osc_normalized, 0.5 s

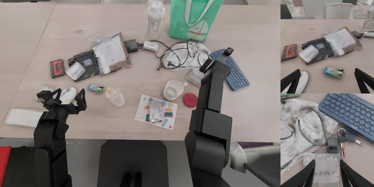R 608 -430 80, 46 -33 -82, -59 -80 0, 45. L 444 234 180, 94 0 -35, 0 -100 1, 99. Camera 304 -64 625, 29 1 -96, 1 -100 -1

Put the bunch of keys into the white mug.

[0.046, -0.048, -0.111, 0.004, 0.009, -0.019, 0.11, 0.000, 0.000, 0.000, 0.000, 0.000, 0.000, -0.98]
